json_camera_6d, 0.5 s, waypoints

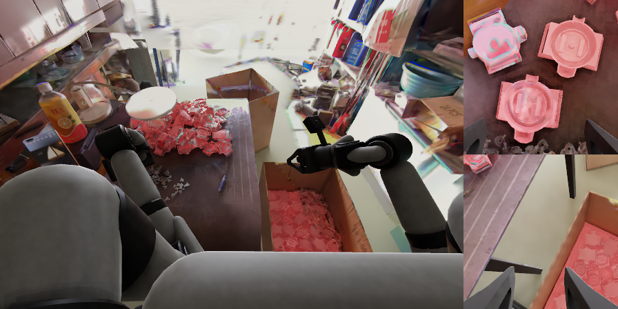R 187 18 613, -47 11 88, 86 -15 48, 37. L -317 39 662, -31 27 91, 81 -42 41, 78. Base. Camera 928, 1 -69 -72
{"right": {"position": [0.187, 0.018, 0.613], "rotation": [-0.186, -0.982, 0.020, 0.864, -0.154, 0.480], "gripper": 0.037}, "left": {"position": [-0.317, 0.039, 0.662], "rotation": [-0.493, -0.866, 0.089, 0.811, -0.420, 0.406], "gripper": 0.078}, "base": [0.000, 0.000, 0.000]}

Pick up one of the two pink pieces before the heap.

{"right": {"position": [0.187, 0.018, 0.613], "rotation": [-0.186, -0.982, 0.019, 0.864, -0.154, 0.480], "gripper": 0.038}, "left": {"position": [-0.327, 0.044, 0.676], "rotation": [-0.494, -0.865, 0.086, 0.803, -0.416, 0.427], "gripper": 0.079}, "base": [0.000, 0.000, 0.000]}
